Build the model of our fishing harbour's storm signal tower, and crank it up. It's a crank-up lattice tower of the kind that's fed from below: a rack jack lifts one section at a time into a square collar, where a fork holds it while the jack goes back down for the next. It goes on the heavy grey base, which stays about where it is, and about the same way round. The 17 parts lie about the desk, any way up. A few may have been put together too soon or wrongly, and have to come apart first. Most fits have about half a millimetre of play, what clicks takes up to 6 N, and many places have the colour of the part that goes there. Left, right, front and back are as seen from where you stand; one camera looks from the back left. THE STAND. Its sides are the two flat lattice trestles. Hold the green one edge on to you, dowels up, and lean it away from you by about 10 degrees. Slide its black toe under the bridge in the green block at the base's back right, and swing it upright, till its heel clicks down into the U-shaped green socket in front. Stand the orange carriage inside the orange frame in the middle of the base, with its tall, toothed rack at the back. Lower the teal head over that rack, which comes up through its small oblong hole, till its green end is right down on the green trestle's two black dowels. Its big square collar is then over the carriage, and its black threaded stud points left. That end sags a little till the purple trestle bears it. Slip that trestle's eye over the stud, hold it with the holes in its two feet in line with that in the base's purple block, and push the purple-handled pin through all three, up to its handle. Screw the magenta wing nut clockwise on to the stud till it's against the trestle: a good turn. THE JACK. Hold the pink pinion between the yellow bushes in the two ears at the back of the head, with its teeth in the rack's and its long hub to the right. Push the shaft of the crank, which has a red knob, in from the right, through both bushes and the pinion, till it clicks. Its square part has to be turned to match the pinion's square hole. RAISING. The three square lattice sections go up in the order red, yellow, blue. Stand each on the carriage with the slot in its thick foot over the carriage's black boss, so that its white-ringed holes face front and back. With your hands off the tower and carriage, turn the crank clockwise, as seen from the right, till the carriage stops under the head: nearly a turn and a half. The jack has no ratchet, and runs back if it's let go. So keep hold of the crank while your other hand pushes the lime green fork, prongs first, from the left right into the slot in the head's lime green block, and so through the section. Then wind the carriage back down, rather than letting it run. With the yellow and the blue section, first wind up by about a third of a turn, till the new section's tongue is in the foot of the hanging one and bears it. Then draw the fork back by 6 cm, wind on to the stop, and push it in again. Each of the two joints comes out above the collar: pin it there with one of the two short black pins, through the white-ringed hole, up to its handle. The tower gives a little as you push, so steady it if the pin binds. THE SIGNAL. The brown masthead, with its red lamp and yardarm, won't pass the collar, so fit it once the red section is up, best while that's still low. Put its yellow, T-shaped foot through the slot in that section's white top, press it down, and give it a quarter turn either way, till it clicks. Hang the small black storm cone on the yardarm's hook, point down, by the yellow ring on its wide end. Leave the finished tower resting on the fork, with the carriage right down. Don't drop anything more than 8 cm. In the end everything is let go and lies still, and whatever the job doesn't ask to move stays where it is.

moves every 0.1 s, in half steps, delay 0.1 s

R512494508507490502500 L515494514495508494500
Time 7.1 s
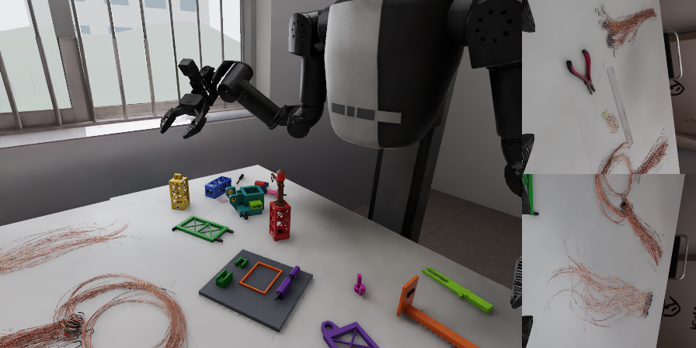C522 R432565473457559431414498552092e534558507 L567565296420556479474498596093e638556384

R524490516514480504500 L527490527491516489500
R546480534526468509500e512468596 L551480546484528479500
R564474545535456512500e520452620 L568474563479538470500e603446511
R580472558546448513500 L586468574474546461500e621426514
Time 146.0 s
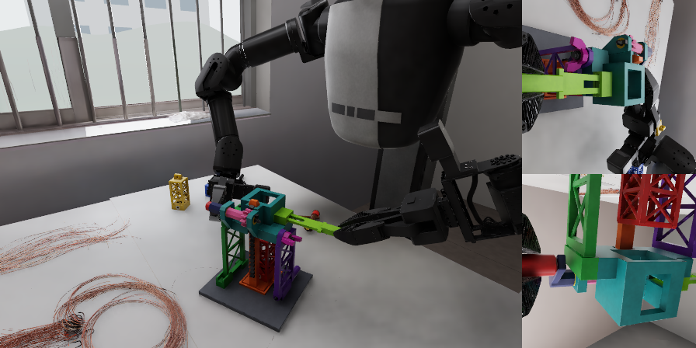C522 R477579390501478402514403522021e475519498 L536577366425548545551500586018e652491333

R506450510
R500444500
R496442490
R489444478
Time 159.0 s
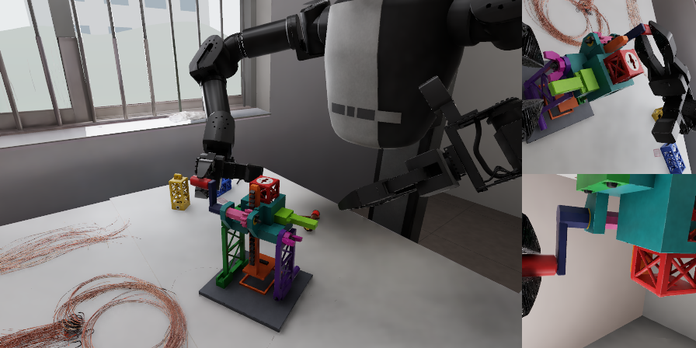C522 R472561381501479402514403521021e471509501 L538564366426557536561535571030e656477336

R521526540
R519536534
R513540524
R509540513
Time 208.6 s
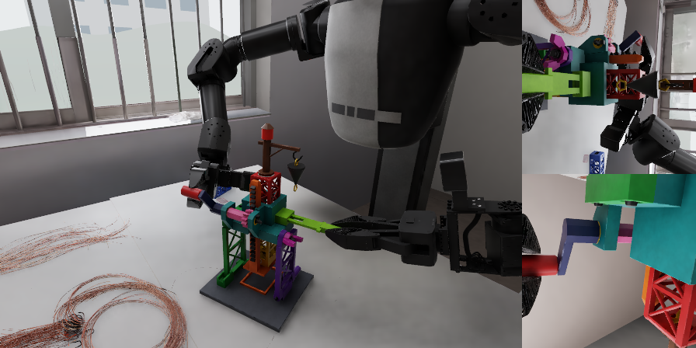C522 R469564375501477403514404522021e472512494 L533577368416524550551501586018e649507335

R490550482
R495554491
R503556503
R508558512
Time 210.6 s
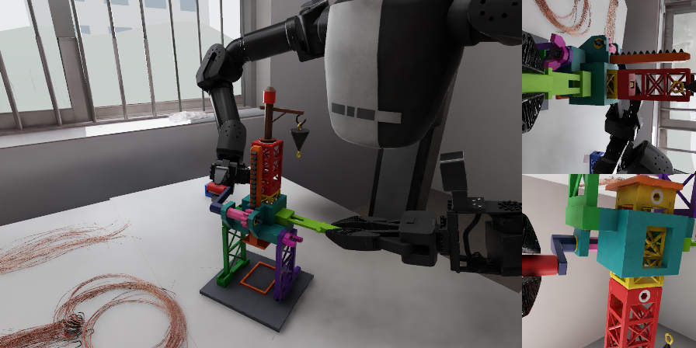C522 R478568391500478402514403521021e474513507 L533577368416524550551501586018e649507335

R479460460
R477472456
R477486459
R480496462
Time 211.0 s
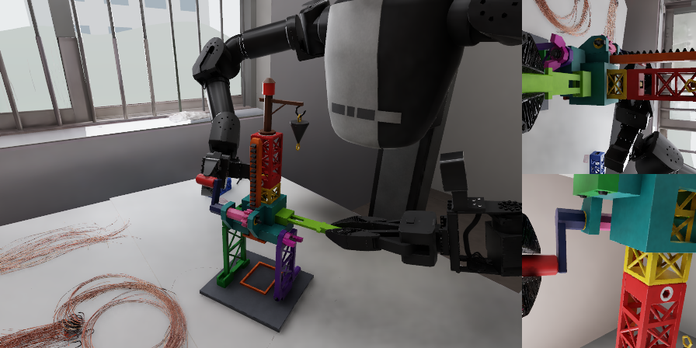C522 R475561385500478403514403522021e473510505 L533577368416524550551501586018e649507335

R485502471
R489504478
R495504488
R499502496
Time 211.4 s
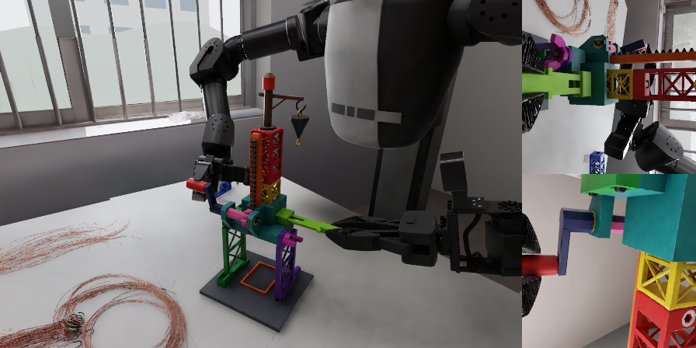C522 R471561379500478403514404522021e472511500 L533577368416524550551501586018e649507335

hold
hold
L497502503501500502490
L491502505503500503490
L485500508
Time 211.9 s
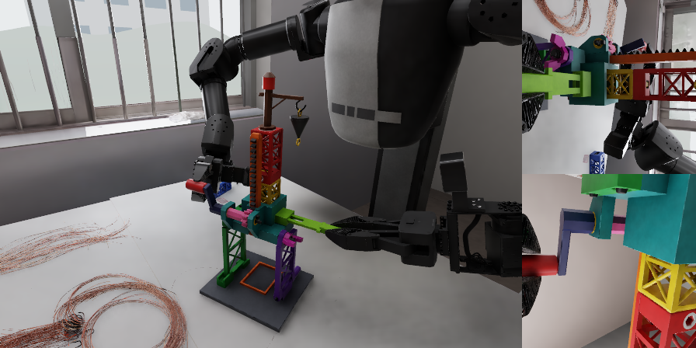C522 R471561379500477403514404522021e472511500 L532577368416523550551501586018e649507335

L484500509
L482500510
L481498511
L500500500
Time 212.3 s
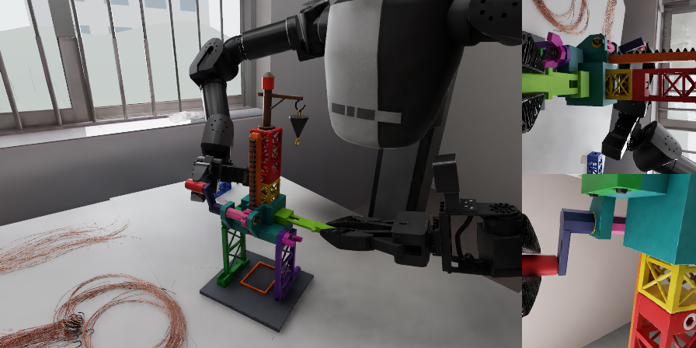C522 R471561379500477403514404522021e472511500 L530578369416523550551500586018e648509335

R506500498 L500500500
R506500498
R504500499
R504500499
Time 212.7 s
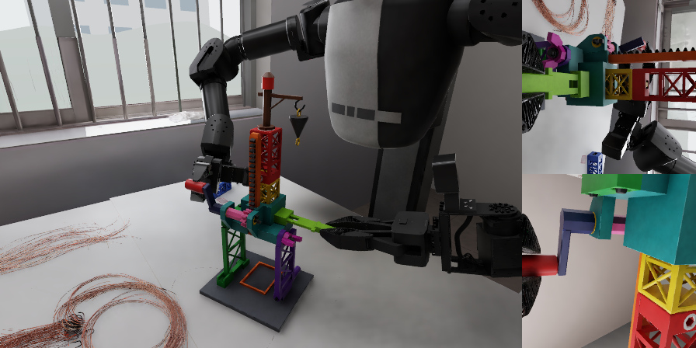C522 R471561379500477403514404522021e472511500 L530578369416523550551501586018e648509335

R504500499 L498492501499498498490
R504500499 L501486502
R504500499 L494488505
L484490509
L484490509
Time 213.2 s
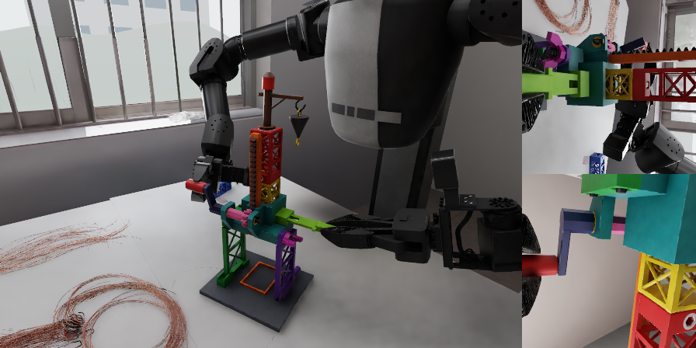C522 R471561379500478403514404522021e472511500 L530577369416525549551500586018e649507335

L484490509
L481490511
L484490509
L484490509
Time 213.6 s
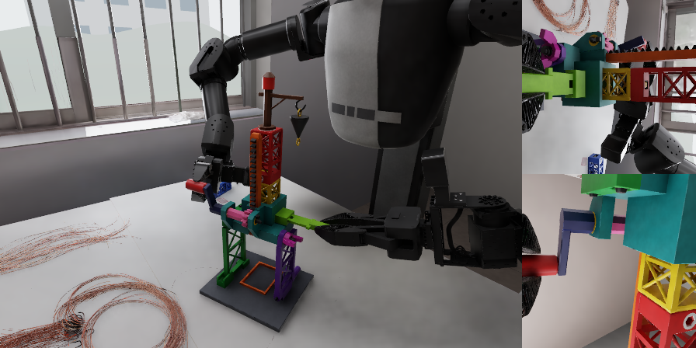C522 R471561379500478403514404522021e472511500 L528577371416525549551500586018e648509335

L479492510
L484490509
L484490509
L481490511
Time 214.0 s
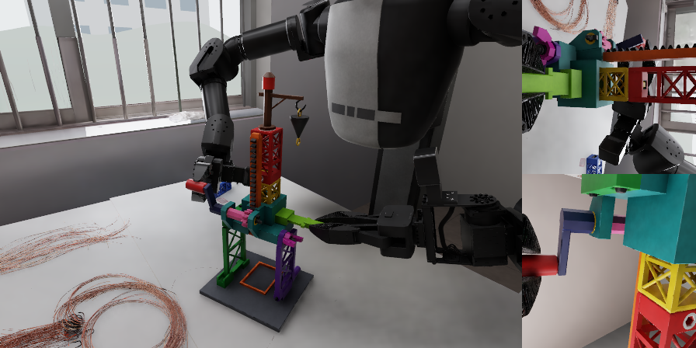C522 R471561379500478403514404522021e472511500 L526577372416525549551500586018e647510335

L484490509
L485490508
L481492509
L484492509
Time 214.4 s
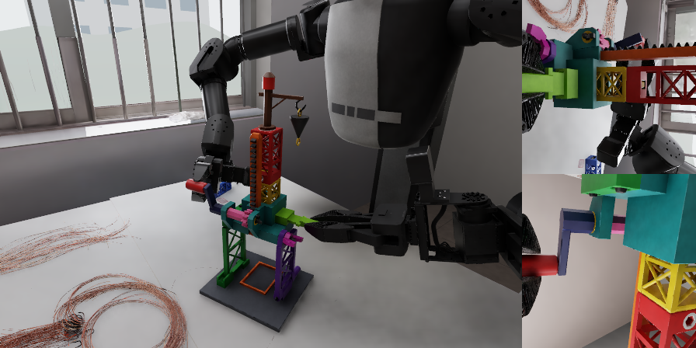C522 R471561379500478403514404522021e472511500 L523577374416525549551500586018e646512335

L485490508
L485490508
L484492509
L487492506
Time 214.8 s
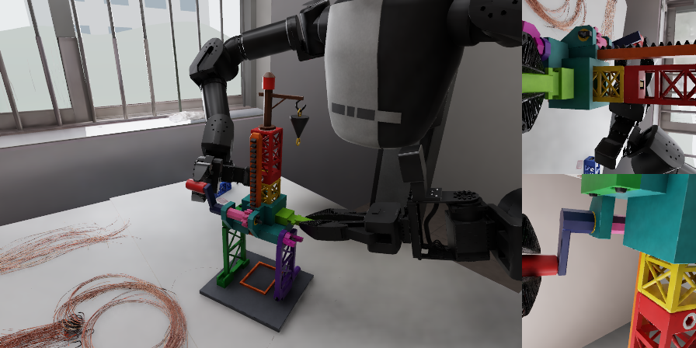C522 R471561379500478403514404522021e472511500 L521577375416525549551500586018e645513335

L488492505
L487492506
L485490508
L488490508
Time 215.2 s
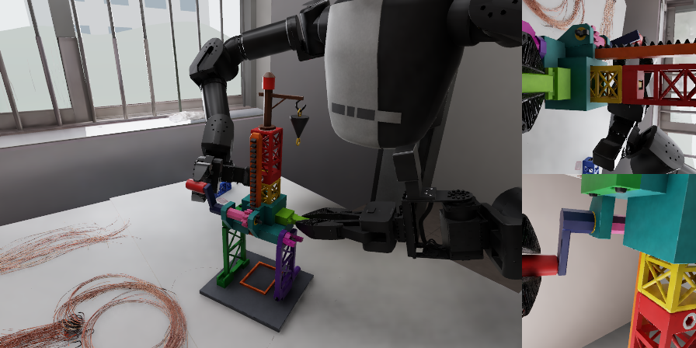C522 R471561379500478403514404522021e472511500 L520577376416524549551500586018e645514335

L491492505
L491492505
L491492505
L491492505
L493492504
L493492504
L493492504
L493492504
L494496502500500500514
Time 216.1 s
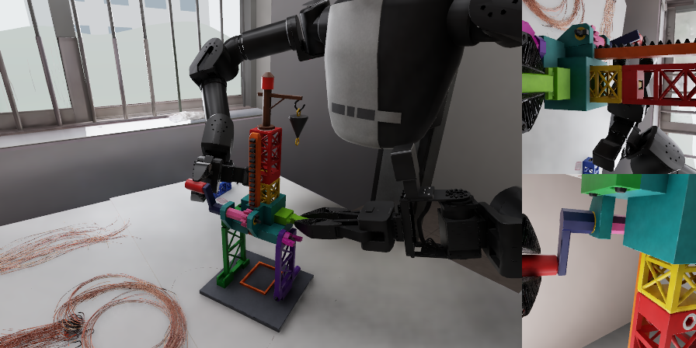C522 R471561379500477403514404522020e472511500 L519577376416525549551500586018e644514335

L496498501500500500514
L496498501500500500511
L496496501501500502505
L496494501
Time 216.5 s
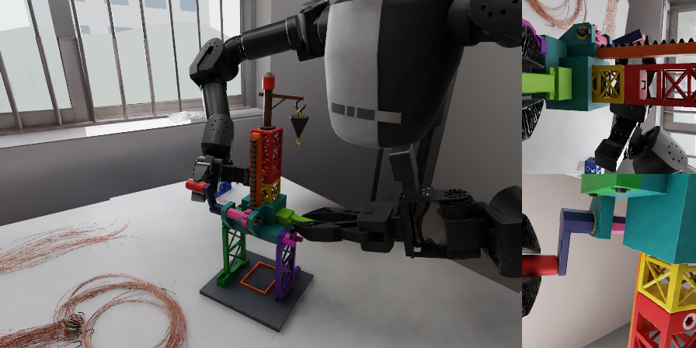C522 R471561379500477403514404522020e472511500 L519578376417526549551500586030e644514335

L497494500
L497494500
L497494500
L497496500
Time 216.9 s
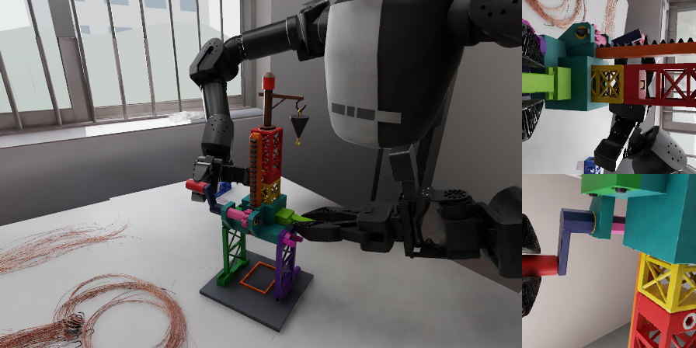C522 R471561379500477403514404522020e472511500 L519578376417525549551500586030e644514335

L497496500
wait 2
R506498510 L512494492
R513494524 L527490485
R522500537 L537494478
R525506544 L538494480
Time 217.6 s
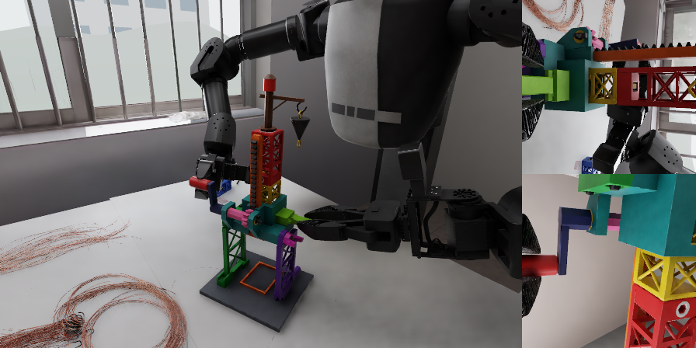C522 R473561382500477403514404522021e472511502 L522576374416524549551500586030e646512335

R527522546 L550508475500494494500
R524532543 L562524470502488490500
R519544534 L574546472507484483500
R515552527 L581562474508480482500
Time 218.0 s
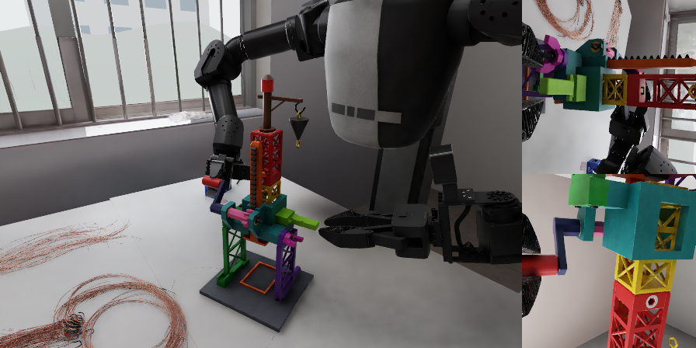C522 R477565390500477403514404523021e474512506 L532577368415526545546497589030e650505335

R508558515 L588576479508476479500
R502562506 L592584484509474476500
R495558491 L603580487509470474500
R489552481 L613578486509468471500
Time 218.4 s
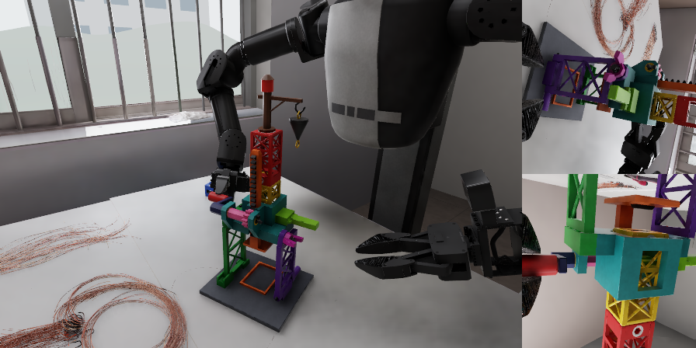C522 R479576392500478403514404522021e475518502 L548591363412536530527487595030e653501336

R482540470 L626566489507468465500
R478534466 L630554488504468462500
R476522460 L634536489505470461500
R475514456 L635528491504472459500
